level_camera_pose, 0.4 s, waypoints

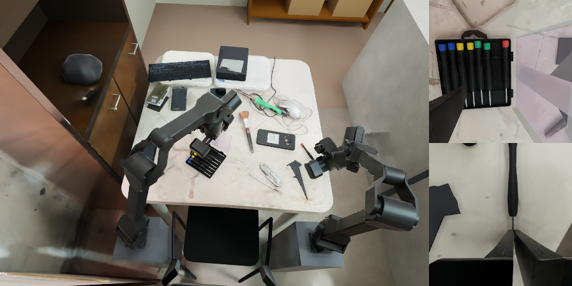R 409 852 394, -17 93 32, 90 1 44, 0. L -9 762 450, -5 98 17, 59 -10 80, 86. Camera 866, 0 87 50, 100 0 0
R602713348483593532590501544000 L498691363495598517559490580086

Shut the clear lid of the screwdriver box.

L497690361494599516559491580086
